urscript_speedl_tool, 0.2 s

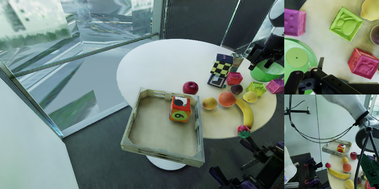R 575 399 565, -1 100 -2, -97 -2 -23, 88. Camera 518, 0 72 69, 100 0 0

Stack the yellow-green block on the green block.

speedl(in_tool([0.077, -0.007, 0.039, -0.02, -0.02, 0.66]), a=5)
rq_move(0)
